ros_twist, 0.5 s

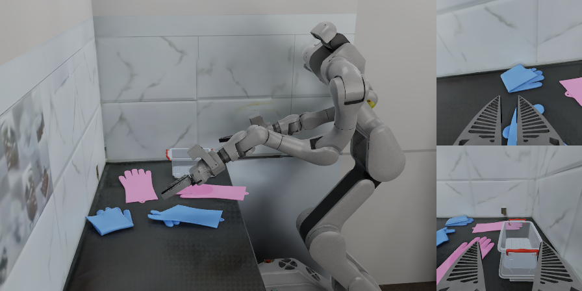R 368 -263 145, 97 1 -26, 1 -100 0, 119. L 626 162 118, 85 14 -50, 6 -98 -17, 31. Camera 598 1721 872, -10 -93 -34, -99 10 0

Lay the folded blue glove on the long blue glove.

right_twist: {linear: {x: 0.000, y: 0.000, z: 0.000}, angular: {x: 0.00, y: 0.00, z: 0.00}}
right_gripper: {position: 0.120}
left_twist: {linear: {x: 0.110, y: 0.018, z: -0.063}, angular: {x: -0.30, y: 0.06, z: 0.68}}
left_gripper: {position: 0.032}
